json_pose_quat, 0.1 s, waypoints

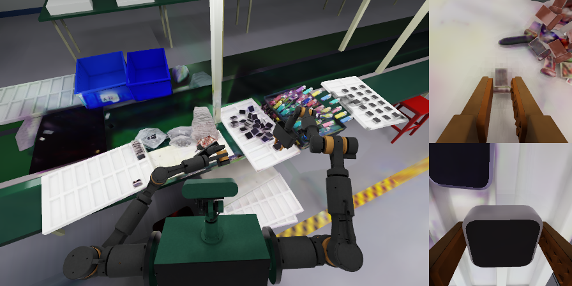R 601 -425 55, -5 10 -99, -91 -41 0, 47. L 578 58 30, 43 40 -81, 67 -74 -1, 12. Camera -97 -4 1001, 62 -2 -79, -4 -100 0
{"right": {"position": [0.601, -0.425, 0.055], "rotation": [0.028, -0.838, 0.544, 0.047], "gripper": 0.047}, "left": {"position": [0.578, 0.058, 0.030], "rotation": [0.114, -0.888, -0.341, -0.287], "gripper": 0.012}}

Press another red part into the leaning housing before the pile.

{"right": {"position": [0.600, -0.424, 0.064], "rotation": [0.025, -0.836, 0.546, 0.043], "gripper": 0.036}, "left": {"position": [0.575, 0.059, 0.041], "rotation": [0.109, -0.907, -0.272, -0.304], "gripper": 0.000}}
